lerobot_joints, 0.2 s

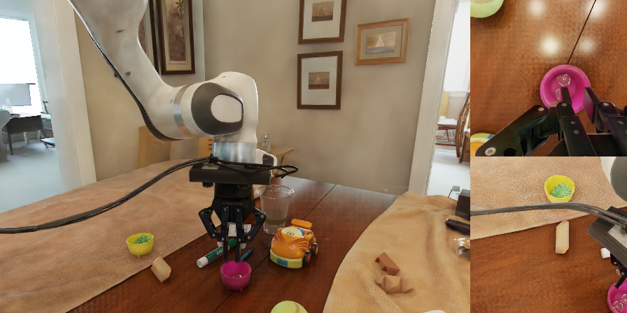R joints 7 25 -9 -118 -10 131 -33, 537 -54 62, -20 -18 -96, -63 77 -1, 20. Camera 189 -459 404, 64 72 -26, 75 -66 0
{"j1.pos": 6.8, "j2.pos": 25.1, "j3.pos": -9.1, "j4.pos": -118.1, "j5.pos": -9.8, "j6.pos": 131.2, "j7.pos": -33.2, "grip.pos": 23}

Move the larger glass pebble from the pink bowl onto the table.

{"j1.pos": 6.4, "j2.pos": 27.9, "j3.pos": -9.1, "j4.pos": -113.1, "j5.pos": -7.9, "j6.pos": 127.0, "j7.pos": -31.3, "grip.pos": 24}
